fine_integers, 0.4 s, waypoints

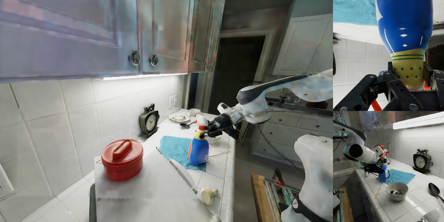R 472 -60 176, 68 56 -47, -63 78 1, 47. Camera 379 541 504, 42 -85 -34, -89 -45 4
47157,-5951,17550,-6862,19669,4328,4674

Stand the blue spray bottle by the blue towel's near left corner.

46927,-5585,17192,-6935,19528,4195,638
